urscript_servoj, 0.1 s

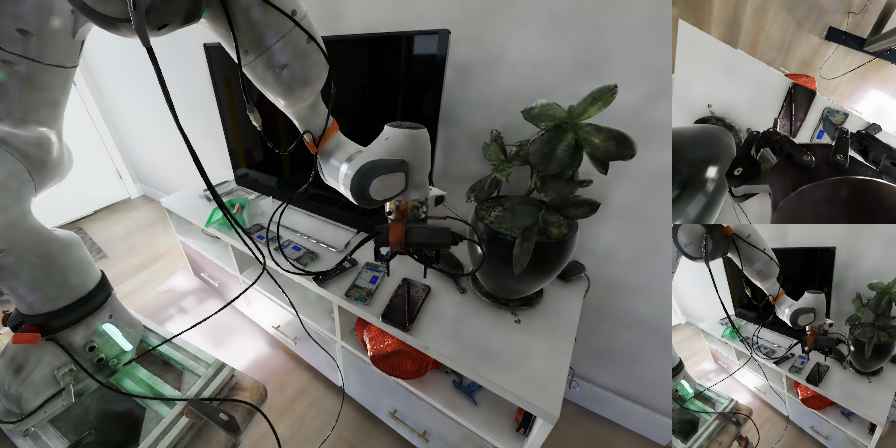R joints -52 38 7 -111 -13 152 -51, 440 -438 133, -1 -3 -100, -28 96 -3, 78. Camera -95 -589 631, 72 44 -54, 48 -87 -8
servoj([-0.9112, 0.6650, 0.1302, -1.9399, -0.2235, 2.6609, -0.8981])
rq_move(26)

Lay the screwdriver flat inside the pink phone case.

servoj([-0.9387, 0.6686, 0.1596, -1.9382, -0.2044, 2.6376, -0.9354])
rq_move(0)
